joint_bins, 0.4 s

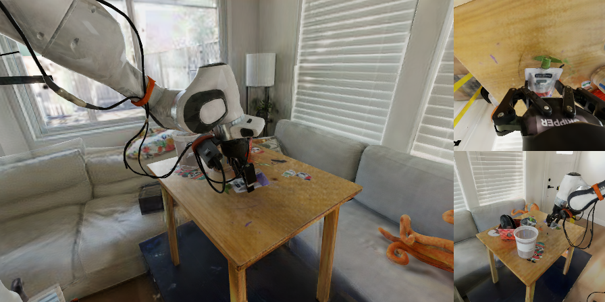R joints 1 -2 -5 -130 -7 142 24, 573 -51 42, 24 -8 -97, 38 92 2, 71. Camera 133 -437 385, 64 67 -38, 72 -70 -3

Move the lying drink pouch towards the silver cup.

134 131 138 127 123 130 149 88
